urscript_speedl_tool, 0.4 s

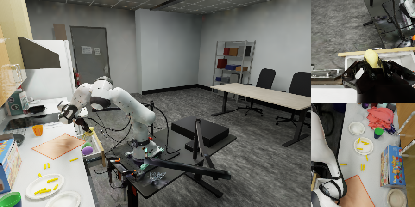R -576 684 1391, 44 83 34, 44 13 -89, 41. Camera 716, 0 30 95, 100 0 0

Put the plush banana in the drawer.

speedl(in_tool([-0.055, -0.039, 0.057, -0.03, -0.20, -0.05]), a=5)
rq_move(253)
